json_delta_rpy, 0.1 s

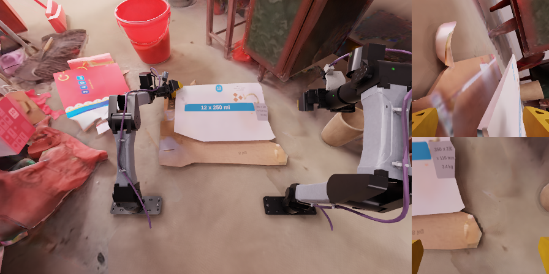R 276 -357 297, 44 0 -90, -2 -100 -1, 93. L 593 174 72, 37 -91 -20, -30 -31 90, 67. Camera -125 19 770, 51 1 -86, 1 -100 -1

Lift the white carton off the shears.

{"left": {"position": {"x": -1.8, "y": -1.7, "z": -0.6}, "rotation": {"roll": -0.2, "pitch": 0.1, "yaw": 0.1}, "grip": 0.73}}
